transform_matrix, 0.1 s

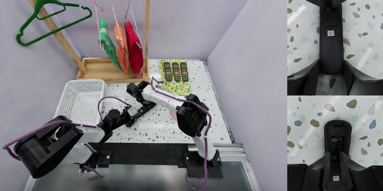R 319 -8 38, 32 -38 -87, -76 -65 1, 17. L 238 86 19, 54 -71 -45, -79 -61 1, 46. Camera 29 26 703, 47 0 -88, 1 -100 0
right matrix: 0.570 -0.757 0.320 0.319 -0.655 -0.654 -0.380 -0.008 0.496 0.007 -0.868 0.038; gripper: 0.017
left matrix: 0.279 -0.793 0.541 0.238 -0.355 -0.609 -0.709 0.086 0.892 0.006 -0.452 0.019; gripper: 0.046

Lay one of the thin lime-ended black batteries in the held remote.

right matrix: 0.558 -0.769 0.312 0.322 -0.668 -0.639 -0.381 -0.009 0.492 0.004 -0.871 0.038; gripper: 0.016
left matrix: 0.279 -0.794 0.541 0.238 -0.356 -0.608 -0.709 0.086 0.892 0.006 -0.453 0.019; gripper: 0.000
